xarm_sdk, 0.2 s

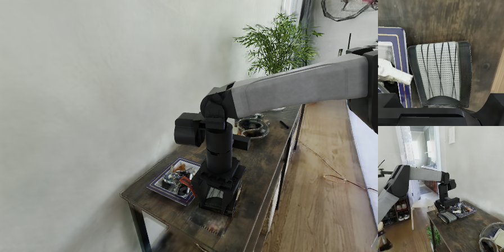R 455 154 28, 2 -5 -100, -100 -6 -1, 51. Camera 299 437 393, 53 -73 -43, -83 -56 -7
arm.set_servo_cartesian([454.8, 154.5, 27.6, -179.2, -2.8, -86.8])
arm.set_gripper_position(584)

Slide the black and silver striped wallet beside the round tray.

arm.set_servo_cartesian([449.3, 83.3, 20.2, -182.2, -11.5, -81.4])
arm.set_gripper_position(589)
